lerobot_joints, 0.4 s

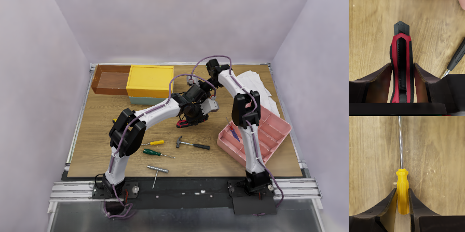R joints 15 145 128 -63 -40 -74, 481 -92 30, -3 66 -75, 100 3 -1, 17. L joints -47 118 94 -34 14 26, 315 -72 80, 16 -54 -83, -97 -22 -4, 33. Camera -165 43 961, 50 -1 -87, -1 -100 0
{"right_j1.pos": 14.7, "right_j2.pos": 145.2, "right_j3.pos": 128.3, "right_j4.pos": -62.7, "right_j5.pos": -40.1, "right_j6.pos": -73.7, "right_grip.pos": 20, "left_j1.pos": -47.4, "left_j2.pos": 118.1, "left_j3.pos": 93.9, "left_j4.pos": -34.4, "left_j5.pos": 14.4, "left_j6.pos": 26.4, "left_grip.pos": 39}

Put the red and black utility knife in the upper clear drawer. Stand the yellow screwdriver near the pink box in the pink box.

{"right_j1.pos": 13.4, "right_j2.pos": 128.3, "right_j3.pos": 112.9, "right_j4.pos": -57.8, "right_j5.pos": -35.2, "right_j6.pos": -69.6, "right_grip.pos": 0, "left_j1.pos": -41.6, "left_j2.pos": 105.9, "left_j3.pos": 82.5, "left_j4.pos": -26.2, "left_j5.pos": 12.8, "left_j6.pos": 25.9, "left_grip.pos": 0}
